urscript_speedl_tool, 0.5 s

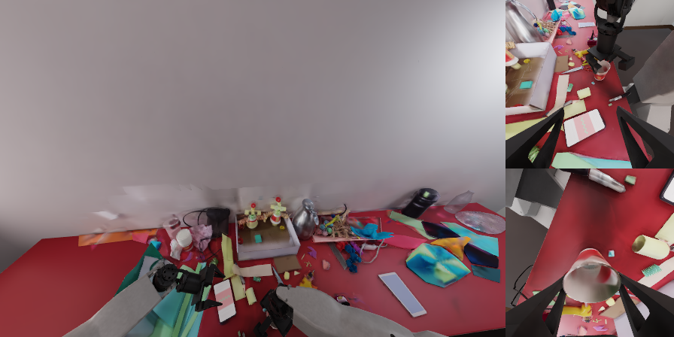R 95 816 154, 0 100 0, -65 0 76, 76. L -120 688 201, 82 57 1, 1 0 -100, 82. Base. Camera 894, 0 55 84, 100 0 0

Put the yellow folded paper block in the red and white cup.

speedl(in_tool([-0.004, 0.005, 0.006, -0.01, 0.00, 0.01]), a=5) # right
rq_move(0) # right
speedl(in_tool([0.000, 0.000, 0.000, 0.00, 0.00, 0.00]), a=5) # left
rq_move(23) # left
set_base([0.000, 0.000, 0.000])
